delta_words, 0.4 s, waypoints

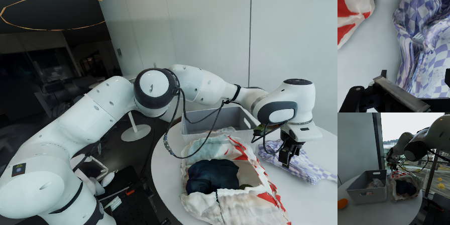R 413 502 442, 9 100 3, 85 -9 52, 85. Camera 564, -8 39 92, 98 20 0

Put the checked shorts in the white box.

R right 18 down 36 away 1 tipright 1 open 1
